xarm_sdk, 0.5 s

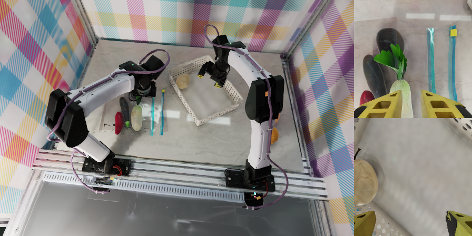R 435 -106 101, 15 25 -96, -28 -92 -29, 72. L 305 182 147, 42 17 -89, 9 -98 -15, 18. Camera -185 3 860, 47 3 -88, 10 -100 2
right.set_servo_cartesian([434.9, -106.0, 101.4, -163.3, -4.0, -18.2])
right.set_gripper_position(612)
left.set_servo_cartesian([305.3, 181.9, 147.1, -170.7, -25.7, 1.4])
left.set_gripper_position(154)

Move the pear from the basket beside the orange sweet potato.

right.set_servo_cartesian([442.3, -25.0, 107.2, -151.6, -7.8, -24.1])
right.set_gripper_position(610)
left.set_servo_cartesian([305.4, 181.9, 146.9, -170.6, -25.7, 1.4])
left.set_gripper_position(156)
